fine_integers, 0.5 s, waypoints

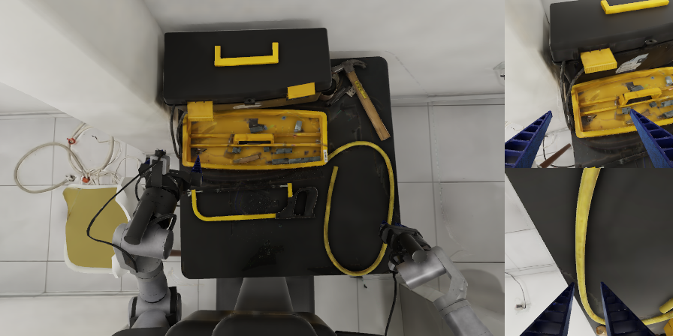R 237 -437 50, 25 -5 -97, 15 99 -1, 37. L 441 214 267, 81 -14 -57, -17 -99 -1, 103. Camera 307 -31 1200, 10 4 -99, 0 -100 -4
23681,-43708,4975,2217,28737,-449,3714,44053,21426,26746,27139,-2370,14109,10340

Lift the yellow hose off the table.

23481,-44498,3943,2567,28685,-369,3760,44053,21426,26746,27139,-2370,14109,10340
